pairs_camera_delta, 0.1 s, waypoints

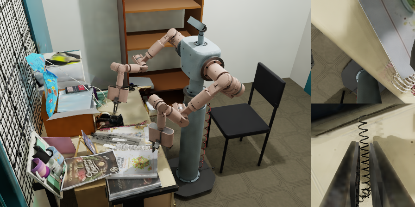R -304 58 2113, -18 95 26, -98 -20 5, 7. L 27 290 1656, -1 84 55, -86 -29 42, 82. Camera 1292, 0 -83 -56

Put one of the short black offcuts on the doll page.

R: position x=+10 y=-39 z=-14 rotation rx=+0.3 ry=+0.8 rz=+0.3 grip=-6 | L: position x=+0 y=+0 z=+0 rotation rx=+0.0 ry=+0.0 rz=+0.1
